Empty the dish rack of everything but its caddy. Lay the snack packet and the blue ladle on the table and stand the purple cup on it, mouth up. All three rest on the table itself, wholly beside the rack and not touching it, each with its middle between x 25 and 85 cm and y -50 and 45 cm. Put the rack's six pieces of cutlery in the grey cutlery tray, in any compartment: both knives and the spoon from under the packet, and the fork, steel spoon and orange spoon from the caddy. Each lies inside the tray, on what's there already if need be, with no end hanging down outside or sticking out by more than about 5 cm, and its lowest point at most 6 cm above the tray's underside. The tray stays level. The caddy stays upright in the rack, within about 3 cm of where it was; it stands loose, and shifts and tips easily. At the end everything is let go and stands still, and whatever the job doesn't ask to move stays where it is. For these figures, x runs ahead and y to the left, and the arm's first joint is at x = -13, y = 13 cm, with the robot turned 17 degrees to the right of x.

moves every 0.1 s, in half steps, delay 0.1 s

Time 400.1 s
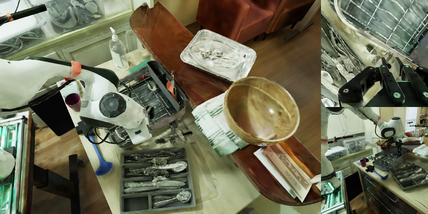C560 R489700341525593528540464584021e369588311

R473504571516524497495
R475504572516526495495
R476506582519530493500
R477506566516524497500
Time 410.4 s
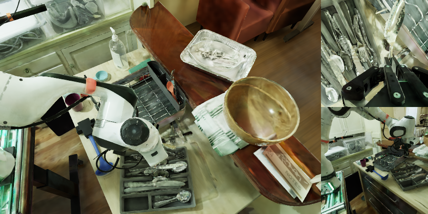C560 R494704322510595529524469592008e377595306

R520522431491464501493
R519512447494472500493
R521520448494472500493
R521526448494470500493
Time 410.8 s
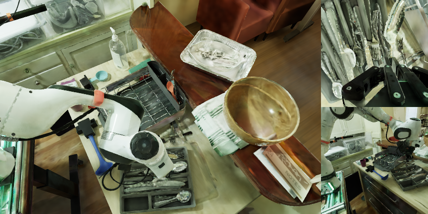C560 R495709311504597525513474596008e381600303

R521534442491466501493
R520522456496472501493
R519534473498478499493
R517542487501484498493
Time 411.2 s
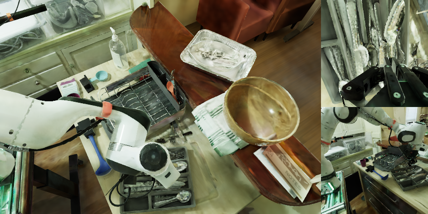C560 R496717303499598521503479598008e385605301

R514548494501486498493
R516546497499488496493
R519524500500490494493
R523514501501490492493
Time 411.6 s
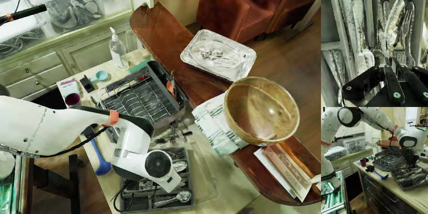C560 R495726301496598521501479598008e389611300

R522506503501492490493
R522506503501492490493
R522504505501494490493
R522504505501494490493
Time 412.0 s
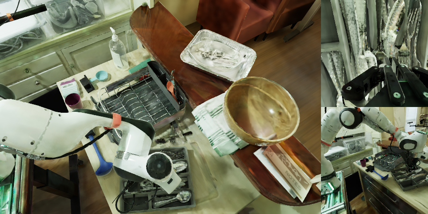C560 R495731301495598520500480598008e390613300

R522502505503494490493
R521500507503494490493
R521500507503494490493
R523496507503494490493
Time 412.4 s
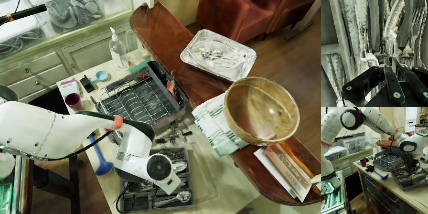C560 R495734300495598520500480598008e391615300

R523492507503494490493
R520488509503494490493
R520486509503494490514
R518486508503494490514
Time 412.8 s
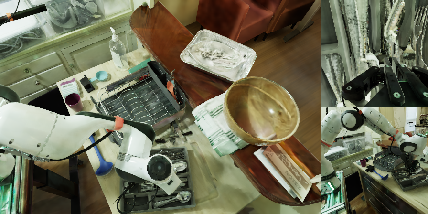C560 R495735300496598520500480598008e392616300

R517486507502494492513
R510488507504496495500
R504492506
R501494504
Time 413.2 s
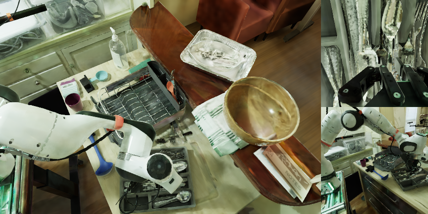C560 R498734301498598520496480598022e392616300

R499496502
R497498501
R497498501
R497498501
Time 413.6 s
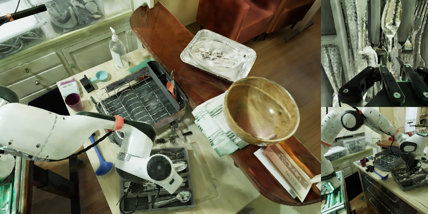C560 R498733301499598521496479598022e392616300

R497498501
R497498501
R496498501
R496498501
R496498501
R496498501
R496500501
R496500501
R496500501
R496500501
R496500501
R496500501
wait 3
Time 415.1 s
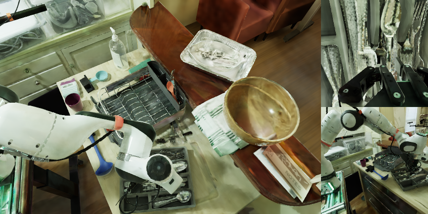C560 R498733301499598521496479598022e391615300

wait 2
R500454500
R500406500
R494372517503512503500
R487356534506526506500
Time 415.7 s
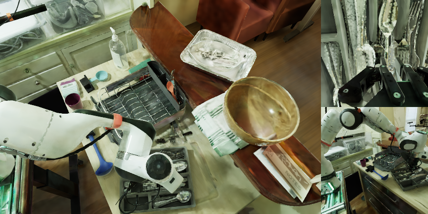C560 R499727302500598522496478598022e390613300

R478378550511540510500
R472406560515548513500
R470430566516552516504
R470442566516554516500
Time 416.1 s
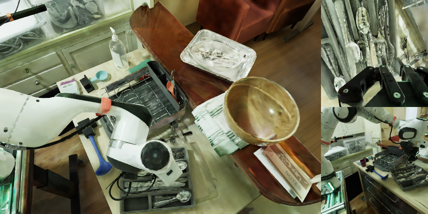C560 R498708309502596528513472595022e384603301

R473442565516556516500
R473440565516556516500
R475436565516556516500
R477436564516556516500
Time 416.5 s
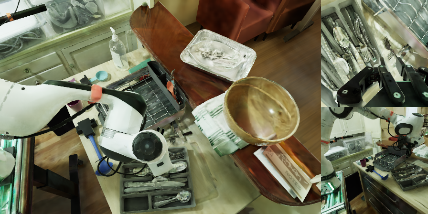C560 R495699320504593536538465586026e379597304

R481440565516556516500
R486444565517558514500
R489450566515558513500
R493454567515558511500
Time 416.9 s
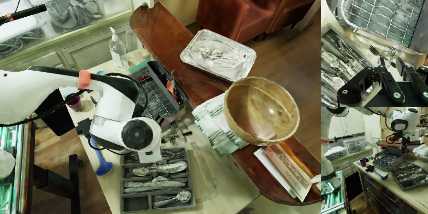C560 R492689330507590543561462569026e373592306

R499460569515558511500
R503462570515558511500
R506466571515558513500
R510468573515558513500
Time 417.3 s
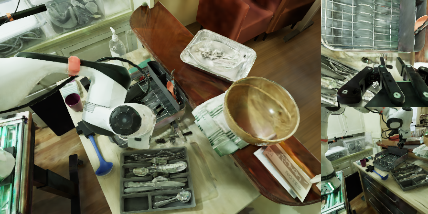C560 R492683342514586548579461547026e368588309

R514472576515558511500
R517476577515560511500
R519480579517560512500
R522484581517558512500
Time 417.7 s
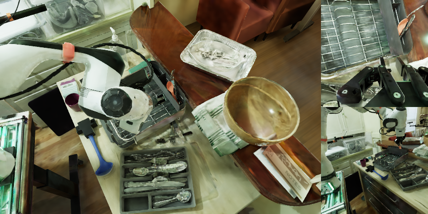C560 R493678354523584550590463521026e365586312

R526486582517558512500
R531490581517558512500
R534494584519558512500
R540498586519558512500
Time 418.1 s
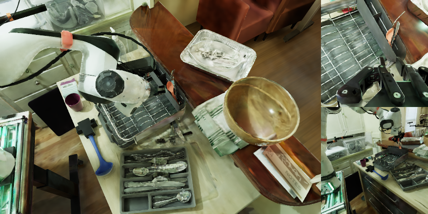C560 R495675366531581549594467494026e364585317

R545502588519558512500
R549506589520558511500
R555506585518556510500
R556504575514550509500
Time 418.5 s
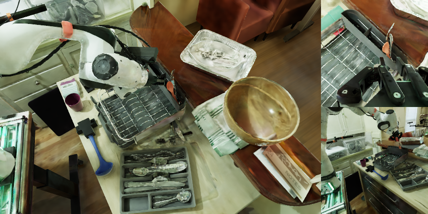C560 R497675380539579548591475466026e364587322

R556504562510542507500
R550504541507530504500
R548504534506526502500
R545504529504522501500
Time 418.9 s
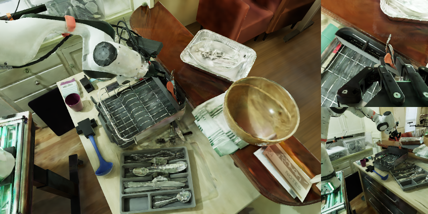C560 R499675388544578545584482448026e366589328

R543502529504522501500
R541502530502520501500
R539502529503518499500
R539502529503516499500
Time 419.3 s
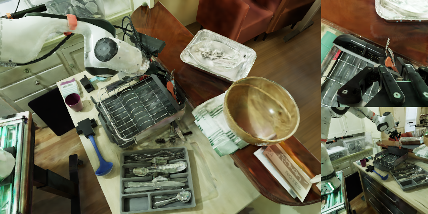C560 R501675391546577543579485441026e366591330

R538504527503516499500
R538504527500516500500
R536504520501512498500
R532502517499508497500
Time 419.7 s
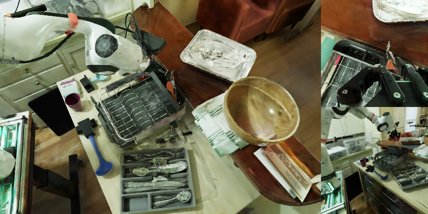C560 R502675394548577542576487436026e367592332

R532502512499506497500
R530502510499506497500
R529502509
R528504511
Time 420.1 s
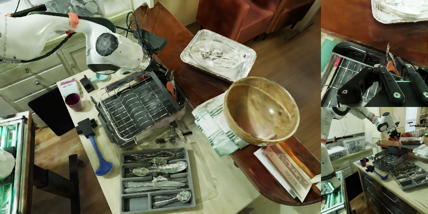C560 R503675395549577541575487435026e367593333

R524504510
R518502508
R513500504
R506498500
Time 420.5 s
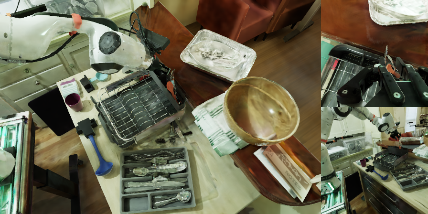C560 R506675396550577540574486434026e369595334

R501496498
R497496497
R494498498
R494498498
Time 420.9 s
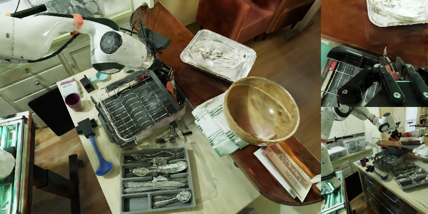C560 R507675396550577540574486434026e369595335

R494498498
R494498498
R494498498
R494498498
R494498498
R494498498
R494500498
R494500498
R494502498
R494502498
R494502498
R496502499
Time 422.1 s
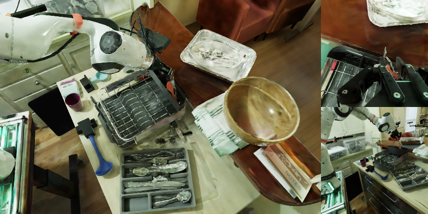C560 R507675396550577540574486434026e369595335

hold
hold
hold
hold
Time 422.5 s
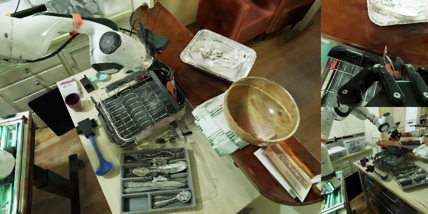C560 R506675396550577540574486434026e369595335

R510508509499492504500
R520516517497484510500
R529528522497482510500
R542534526497482510500
R543534522498486506500
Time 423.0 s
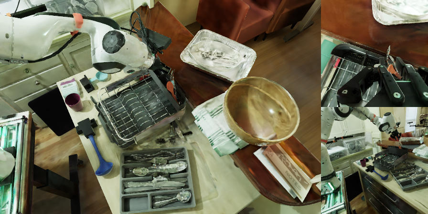C560 R506676397546579541577489437026e370596334

R543536524499490504500
R539534523497492501500
R534532524498494499500
R529524520500494500500
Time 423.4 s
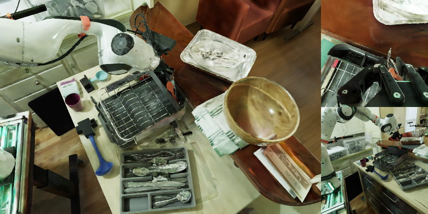C560 R509681399543580542578489439026e374600336

R528522517
R529520515
R529520515
R529522515
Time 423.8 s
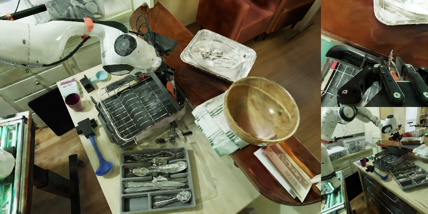C560 R510683401543580542579489439026e376603337

R529522515
R527518515
R524512512
R522508511
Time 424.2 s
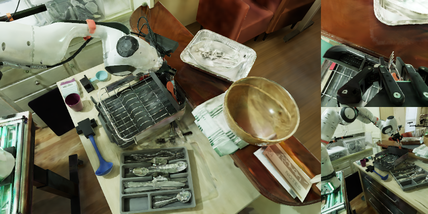C560 R511685402543580542579489440026e377605337

R520506509
R518506508
R518508508
R517508507500496500474
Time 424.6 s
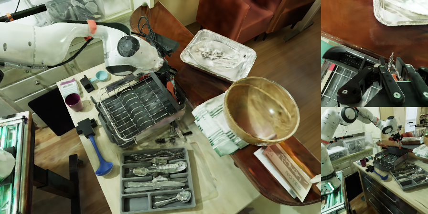C560 R512685402543580542579489440026e377606337

R515502507500496500474
R510496507501496498478
R504492506501498498487
R499492504
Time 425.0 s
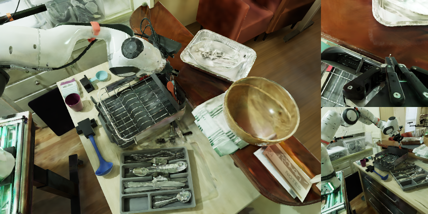C560 R514687402542580543580490441003e379608338

R499492502
R499492502
R500494500
R500494500
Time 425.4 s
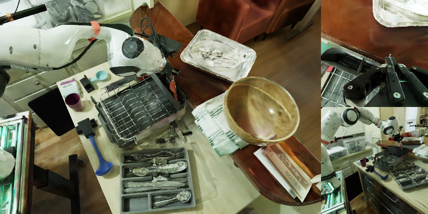C560 R514687403542580543580490441003e379608338

R498494499
R498494499
R500494500
R498494499
R498496499
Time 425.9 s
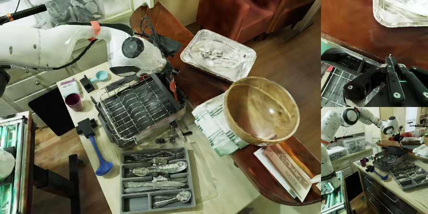C560 R514687403542580543580490441003e379608338

R499496497
hold
R499502496
R499502496
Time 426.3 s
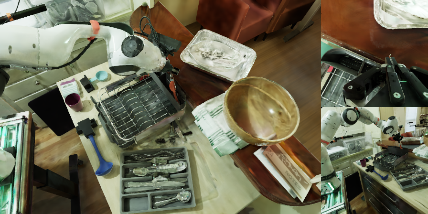C560 R514686403542580543580489442003e379608338

R499504496
R499504496
R499504496
R499502496
R499502496
R499502496
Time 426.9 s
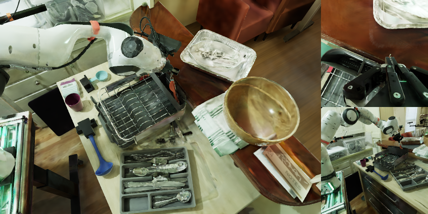C560 R514686403542580543580489441003e379608338

R499502497
hold
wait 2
R493466515
R490432532
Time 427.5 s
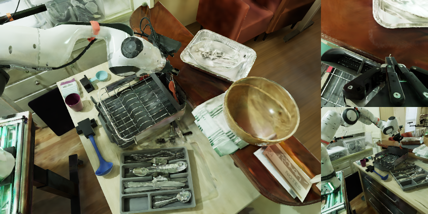C560 R514686403543580543580489441003e379608338

R485400548
R479384558
R480382563498500506498
R482386562498500506498
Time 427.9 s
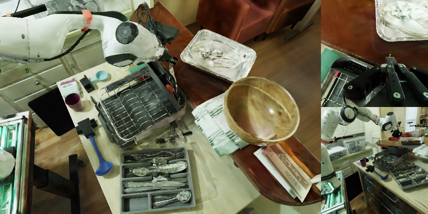C560 R512672409544578544580488441003e375604339

R480386544498500508498
R478384531496500507498
R473416487491494503498
R467448452487488502498
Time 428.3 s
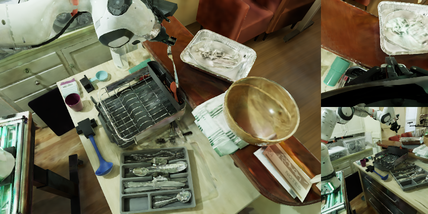C560 R509653415544578545581488442003e372600339

R464480434483484501498
R459514420479476500498
R455534412476470496498
R453542418478470497498
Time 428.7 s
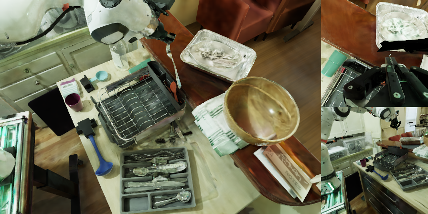C560 R507648406544579543584481448003e368595335

R452544420477468495498
R452542421477466493498
R455536431480468491498
R456536429480468491498
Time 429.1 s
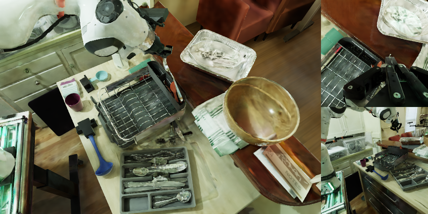C560 R503653393541582540589474463003e364589330

R457534425478466489498
R459532430480468489498
R458534428480466489498
R458536428478466489498
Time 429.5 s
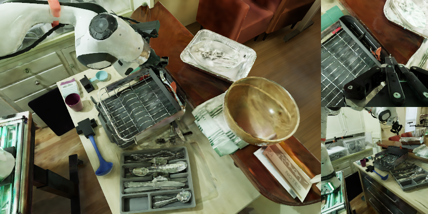C560 R499658381540584538592466479003e361585325

R460534435480466489498
R461536433480466489498
R461538433480464489498
R465534438480468489498
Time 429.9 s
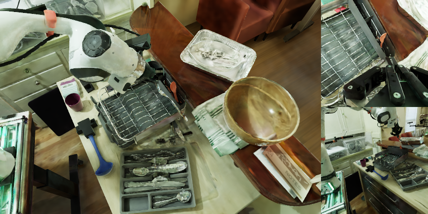C560 R495664369538585536592460497003e358582321

R463538438480468489498
R463540438481466488498
R465538445482468490498
R466542443482466490498
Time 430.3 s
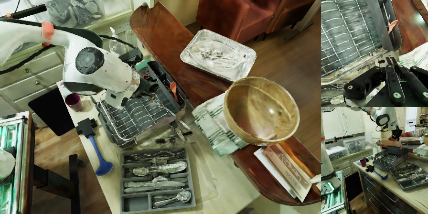C560 R491670357538587532588456515003e355580317

R466544441483466488498
R468540448485468489498
R468544448483466488498
R467546447483466488498
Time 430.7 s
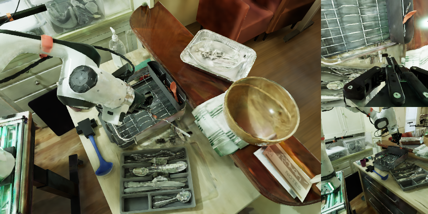C560 R486677347538588530583453532003e353579315

R471544453483468488498
R470548450483468488498
R470550450483466488498
R472548455483466488498
